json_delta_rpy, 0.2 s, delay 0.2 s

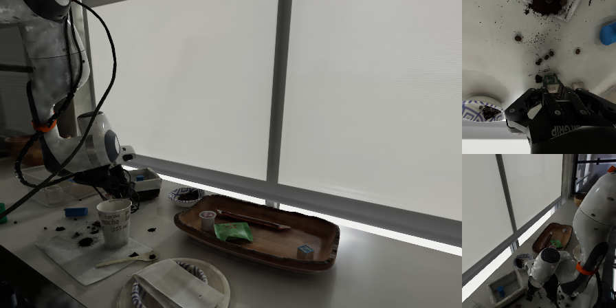R 551 313 28, 34 10 -93, -27 96 1, 29. Camera -5 -461 419, 84 49 -23, 51 -86 3

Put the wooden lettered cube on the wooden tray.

{"arm": {"position": {"x": -6.2, "y": -46.5, "z": 30.3}, "rotation": {"roll": 0.4, "pitch": 0.3, "yaw": -0.3}, "grip": 0.00}}
